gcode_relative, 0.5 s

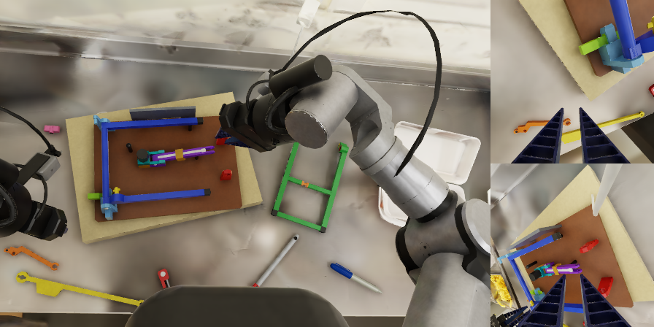R 451 -47 139, 22 44 -87, -25 -84 -48, 22. L 271 259 74, 5 -24 -97, -30 -93 22, 23. Camera 142 10 878, 32 -13 -94, 1 -99 14

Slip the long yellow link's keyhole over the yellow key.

T1 G91 G1 X-7.7 Y3.4 Z5.3 A-3.7 B-13.1 C16.6 S23.7
T2 G91 G1 X-19.9 Y12.7 Z-5.4 A0.7 B5.8 C19.6 S24.4
